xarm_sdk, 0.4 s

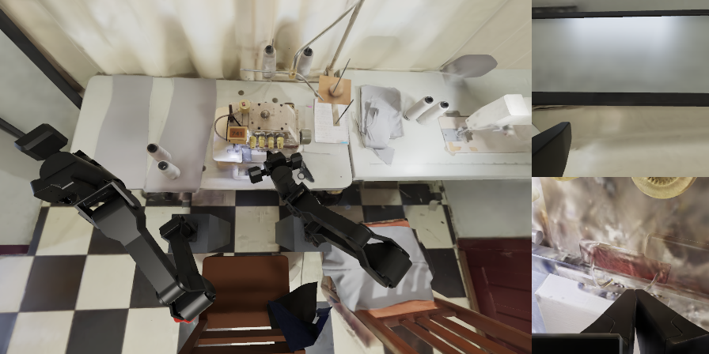R 272 -58 105, 87 31 -38, 34 -94 0, 0. L 187 443 351, 54 83 -11, 21 -1 98, 71. Camera -3 -11 812, 26 -5 -96, 0 -100 5
right.set_servo_cartesian([272.2, -57.5, 105.5, -180.0, -67.8, 19.8])
right.set_gripper_position(0)
left.set_servo_cartesian([186.8, 443.2, 350.6, 96.3, -10.3, 145.8])
left.set_gripper_position(701)

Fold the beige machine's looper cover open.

right.set_servo_cartesian([250.9, -58.2, 100.5, -180.7, -62.0, 22.8])
left.set_servo_cartesian([186.8, 443.2, 350.4, 96.3, -10.3, 145.8])
left.set_gripper_position(699)
